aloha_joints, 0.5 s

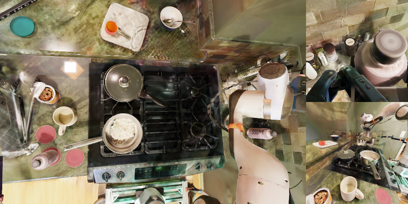R joints -28 19 -2 -84 -52 106 -88, 511 -509 317, -27 -74 -61, -95 32 3, 65. Camera 444 216 929, 13 -23 -96, -1 -97 23
[-0.495, 0.332, -0.030, -1.463, -0.901, 1.846, -1.529, 0.72]

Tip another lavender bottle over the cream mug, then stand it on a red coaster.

[-0.492, 0.342, -0.031, -1.454, -0.903, 1.844, -1.526, 0.28]
